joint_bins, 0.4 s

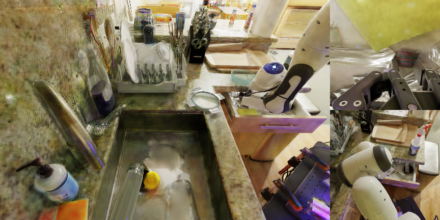R joints 12 45 -31 -128 -23 186 72, 547 -226 49, 22 -37 -90, 86 52 0, 30. Camera 255 618 665, 58 -44 -68, -59 -81 3

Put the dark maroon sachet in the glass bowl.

159 72 105 96 125 101 116 0
